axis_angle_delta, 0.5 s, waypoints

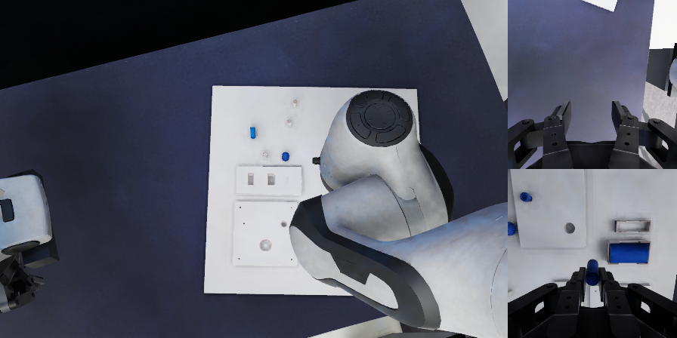R 339 -169 110, 0 0 -100, -95 31 0, 15. L 325 256 304, -3 -1 -100, -100 -1 3, 44. Camera 166 19 990, 27 -8 -96, -28 -96 0

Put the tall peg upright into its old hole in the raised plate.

right position: 1.9 -5.8 -2.8; rotation: -0.13 -0.93 -0.35 0.1; gripper: 0.0
left position: 0.0 0.0 0.0; gripper: 4.4
